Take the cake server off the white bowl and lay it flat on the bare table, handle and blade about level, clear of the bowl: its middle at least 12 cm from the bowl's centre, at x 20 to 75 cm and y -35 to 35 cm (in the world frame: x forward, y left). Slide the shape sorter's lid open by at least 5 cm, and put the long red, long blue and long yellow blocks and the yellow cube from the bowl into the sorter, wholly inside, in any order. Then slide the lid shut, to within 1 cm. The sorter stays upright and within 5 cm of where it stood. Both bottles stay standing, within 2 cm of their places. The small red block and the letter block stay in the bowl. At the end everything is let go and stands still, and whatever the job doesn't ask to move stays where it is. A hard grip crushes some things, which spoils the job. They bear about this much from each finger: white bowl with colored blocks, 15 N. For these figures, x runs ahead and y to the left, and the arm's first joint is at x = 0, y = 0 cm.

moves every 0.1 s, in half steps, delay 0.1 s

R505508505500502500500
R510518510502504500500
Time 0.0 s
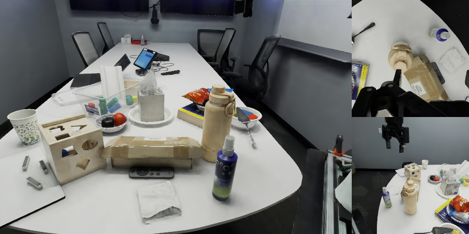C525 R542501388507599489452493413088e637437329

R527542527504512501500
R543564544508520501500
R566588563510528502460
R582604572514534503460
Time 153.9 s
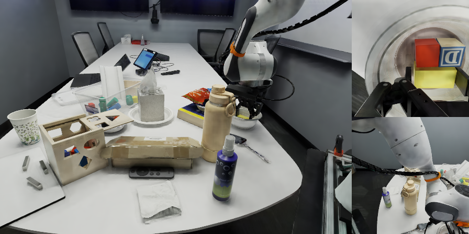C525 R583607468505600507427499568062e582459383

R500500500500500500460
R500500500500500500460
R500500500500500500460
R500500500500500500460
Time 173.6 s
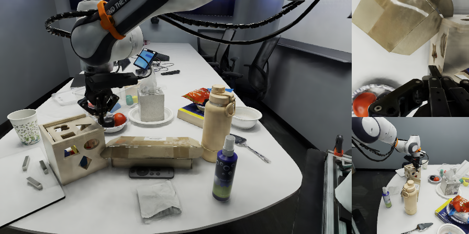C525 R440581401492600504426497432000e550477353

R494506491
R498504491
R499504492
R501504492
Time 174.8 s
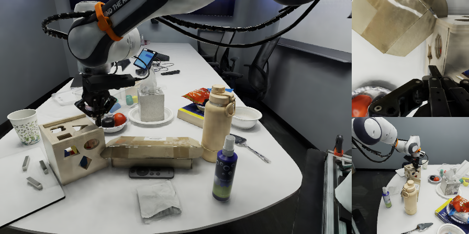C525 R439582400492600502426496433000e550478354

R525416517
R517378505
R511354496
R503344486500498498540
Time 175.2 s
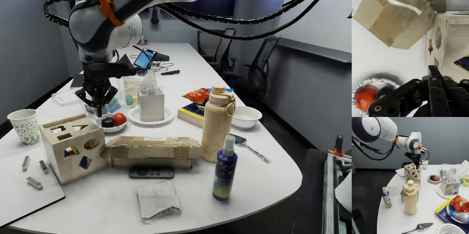C525 R440572402491600502426495433000e552474355

R499346484502500498540
R498380487503500496540
R499414492505500497540
R502456498505500497540
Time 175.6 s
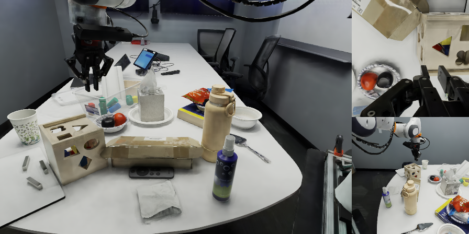C525 R438549400491600500426494433026e556469354

R504484503505500497540
R506498503504500499540
R505500505504500499540
R505500505504500499530
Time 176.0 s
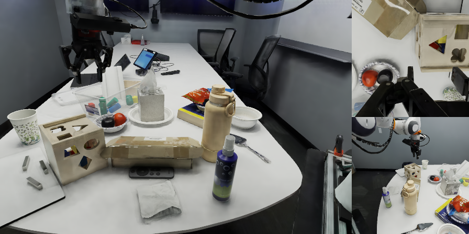C525 R438546399492600500426494433062e556469354

R505500505504500499521
R504500503504500499512
hold
hold
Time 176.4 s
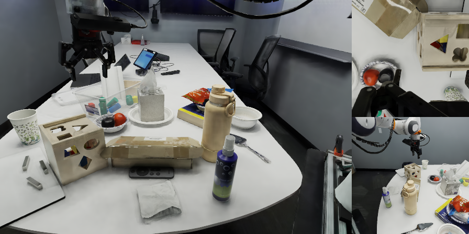C525 R438546400492600502426495433088e556469354

hold
R504504501
R504504501
hold
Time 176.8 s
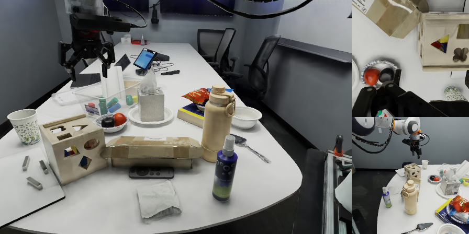C525 R438546399493600503426496433088e556469354

hold
hold
hold
hold
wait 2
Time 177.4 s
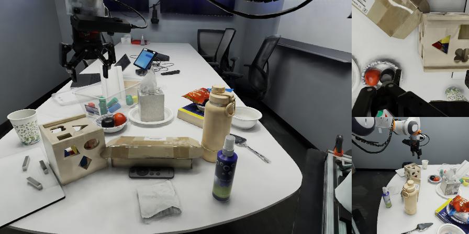C525 R439546400493600503426496433088e556468354

hold
hold
hold
hold
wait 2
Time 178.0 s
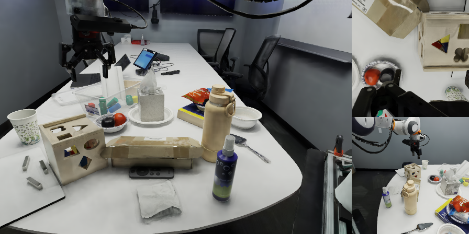C525 R439546400492600503426496433088e556468353

hold
hold
hold
hold
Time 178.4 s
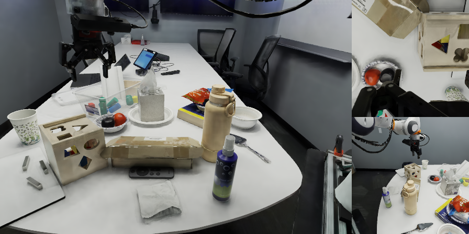C525 R439546400492600503426496433088e556468353

done
